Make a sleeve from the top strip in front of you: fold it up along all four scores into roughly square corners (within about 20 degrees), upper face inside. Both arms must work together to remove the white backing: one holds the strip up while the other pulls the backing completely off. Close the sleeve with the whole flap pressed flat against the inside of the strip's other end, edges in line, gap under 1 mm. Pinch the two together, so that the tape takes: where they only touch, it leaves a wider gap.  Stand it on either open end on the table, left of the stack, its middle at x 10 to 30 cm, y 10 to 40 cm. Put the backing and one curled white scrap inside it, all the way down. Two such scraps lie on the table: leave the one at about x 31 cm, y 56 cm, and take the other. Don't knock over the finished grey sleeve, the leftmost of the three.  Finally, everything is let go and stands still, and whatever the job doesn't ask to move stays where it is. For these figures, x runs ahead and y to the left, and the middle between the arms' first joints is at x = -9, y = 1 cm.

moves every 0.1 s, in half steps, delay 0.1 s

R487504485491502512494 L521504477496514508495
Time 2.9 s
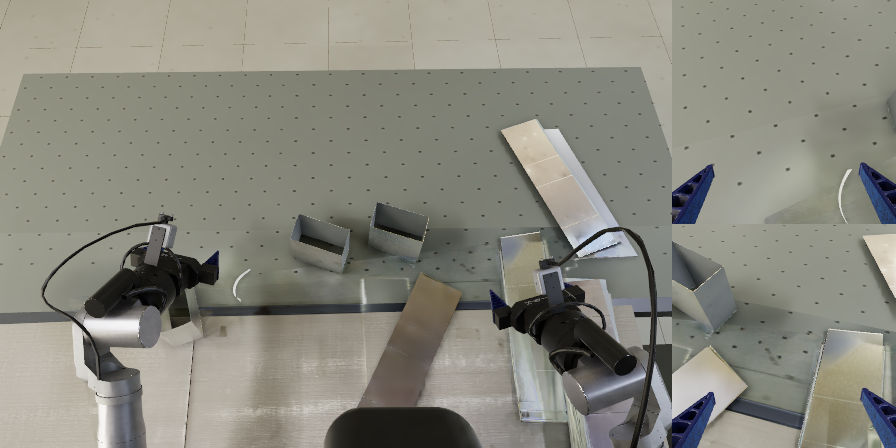C563 R585757351477557579596499529103e616731236 L426759371520557579597499476104e418742257

R471508471481504525494 L542506456493526516495
R481504479487502517500 L530506467495518512500
R483502481487502515493 L532506465493518512495
R473508471481502523494 L542508452491526516495
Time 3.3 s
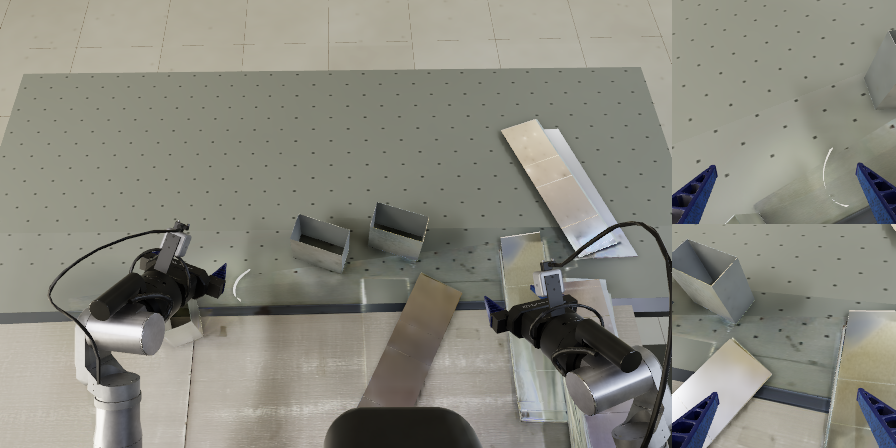C563 R580759345470562573595516526095e616730236 L433760364526563573592506462098e416741255

R483504479487502515500 L532504465495520512500
R483504479487502515493 L530506465495520512494
R471508471481502525493 L542508454493526518495
R483506479487502517500 L532506467493518512500
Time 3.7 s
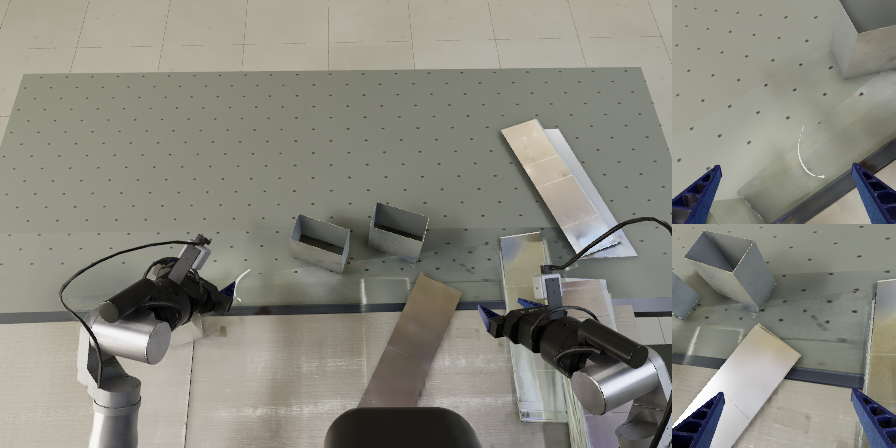C563 R575760340461565565592533522087e617730236 L440761356531569566583514446091e413740254

R483506479487504515494 L532506465493520512495
R471510469481504525494 L540508454493528516495
R481506479487502517500 L534502468496520510500
R485508479485504517493 L532504465495518512494
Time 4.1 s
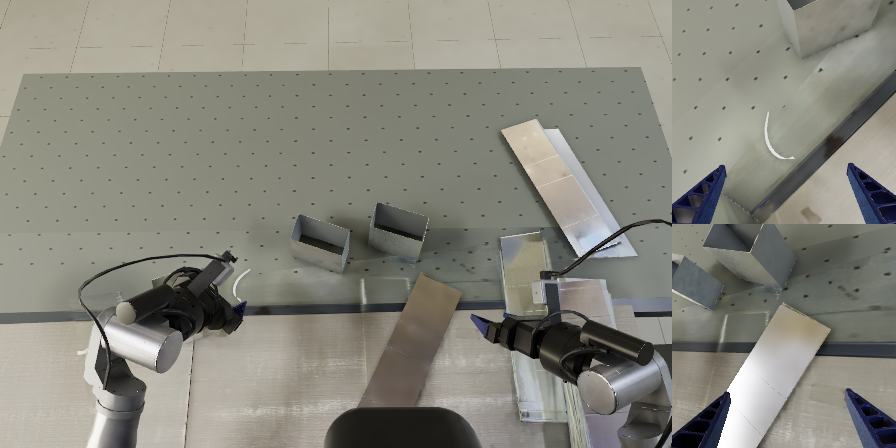C563 R571761335454566560587547516081e616731235 L447762349534574558573517434087e411738254

R471508471481504525493 L540508454493526518494
R481508479487502517500 L534504468495520512500
R483508479485502515494 L532502467495520512495
R473508469479504523494 L542504454491526516495
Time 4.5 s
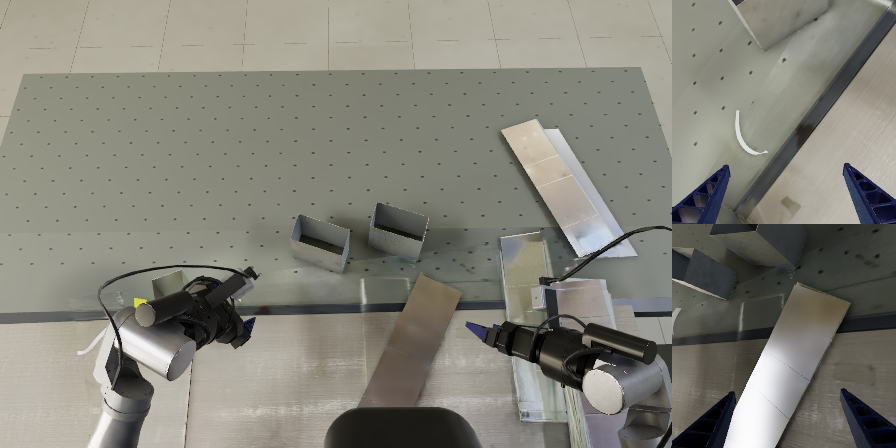C563 R566763330446565553580560508072e615732234 L453764341534580549561521424080e410736255

R481506479487502517500 L534502468495520512500
R481506477487502517493 L532502467495520512494e477472515
R471508471481504525494 L540506454493526516495e475464523
R481508479485502517500 L532504467495520512500
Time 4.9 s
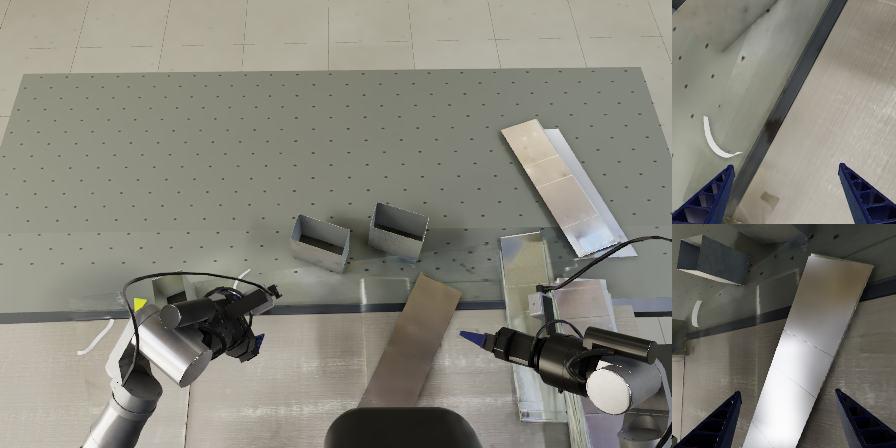C563 R561764325437562547569572499064e613734233 L461765333533585540545522414073e408733259

R481508477485502517493 L532506467495520512495
R471506469481504525493 L540510456493526516495
R479508477485502517500 L534506468495520512500e485466527
R481508477485502517494 L534510468495522512494e484460531
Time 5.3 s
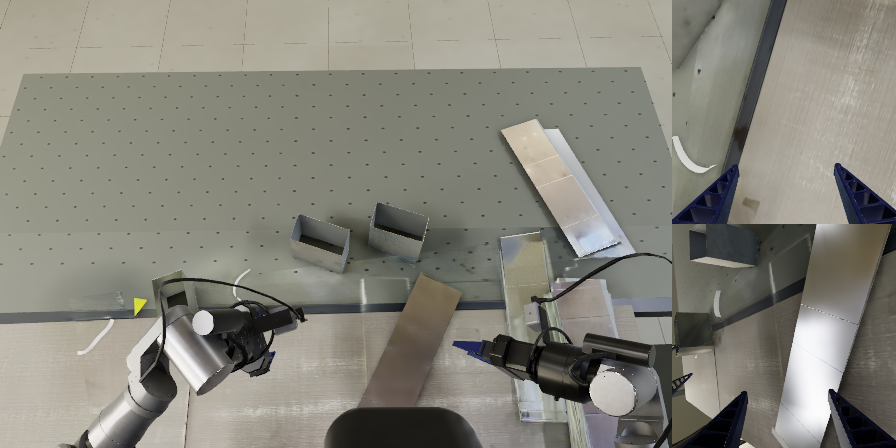C563 R557765320430558542560580490057e611736231 L468766326532590531531522407068e407729264

R471506471481504525494 L536516456493528518494
R479508477485502517500 L532512463493520512500
R479508477487502517493 L532512467495520512495e504476534
R471508471483502525493 L540520456493526516495e512470545
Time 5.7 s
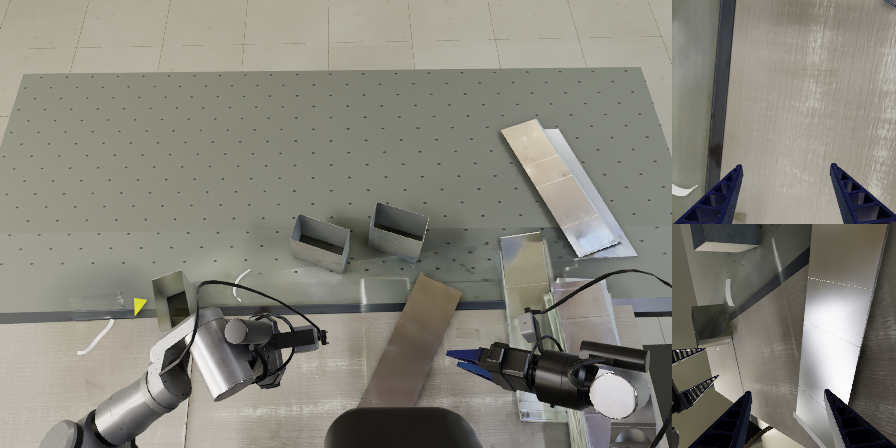C563 R552766316423551537548586481049e609737229 L474769318527594523514520403062e408725270

R479510475485502519500 L532516465495520512500
R481508477485502517494 L532518465495520512494
R473506471481504523494 L538524458493526516495e532484546
R479508477483502517500 L534518466493520512500e520472543
